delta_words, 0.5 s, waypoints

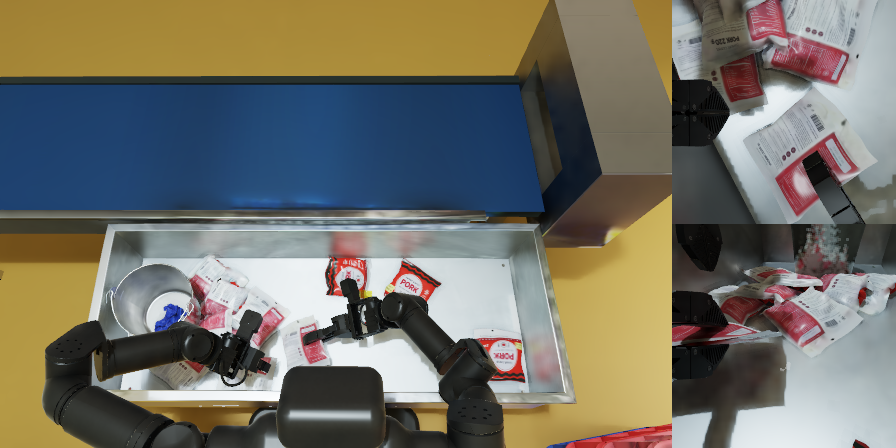R -94 1430 284, -77 62 -17, 60 79 12, 18. L -220 1385 203, 17 99 -2, 91 -16 -39, 0. Camera 1510, -1 90 43, 100 1 0

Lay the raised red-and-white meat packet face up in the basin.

R right 4 up 11 away 3 tipaway 0 close 18 L left 8 up 9 near 5 tipaway 0
